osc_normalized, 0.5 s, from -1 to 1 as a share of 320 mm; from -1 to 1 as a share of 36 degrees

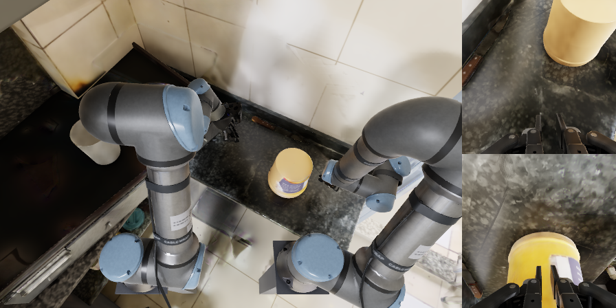R 344 -401 125, 22 52 -82, -92 40 0, 14. L 508 -49 176, -8 -43 -90, -100 7 6, 22. Camera -109 -37 1134, 49 1 -87, 0 -100 -1

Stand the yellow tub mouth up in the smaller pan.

[0.000, 0.000, 0.000, 0.000, 0.000, 0.000, 0.67, -0.140, -0.214, -0.113, -0.152, -0.004, -0.299, 0.51]
